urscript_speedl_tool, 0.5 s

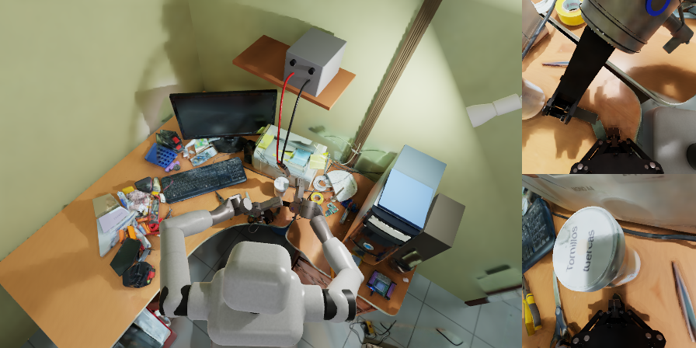R 126 1340 657, -46 73 50, 84 54 -1, 0. L 102 1346 568, 64 76 8, 14 -1 -99, 0. Camera 1356, 2 85 53, 100 -2 0

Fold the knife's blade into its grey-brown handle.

speedl(in_tool([-0.001, -0.001, 0.000, 0.00, 0.00, 0.00]), a=5) # right
rq_move(255) # right
speedl(in_tool([0.005, -0.070, 0.002, 0.00, 0.00, 0.00]), a=5) # left
rq_move(255) # left
